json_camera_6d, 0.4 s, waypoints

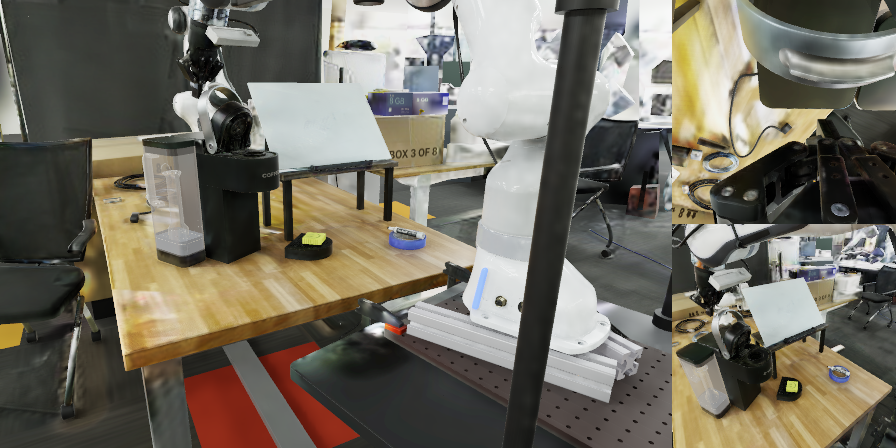R -345 -326 1132, -29 83 47, -55 26 -80, 0. Camera 457, 0 -95 -31
{"arm": {"position": [-0.345, -0.326, 1.132], "rotation": [0.787, 0.486, -0.380, -0.546, 0.262, -0.795], "gripper": 0.000}}

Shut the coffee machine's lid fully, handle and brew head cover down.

{"arm": {"position": [-0.342, -0.326, 1.133], "rotation": [0.785, 0.486, -0.384, -0.551, 0.264, -0.792], "gripper": 0.000}}
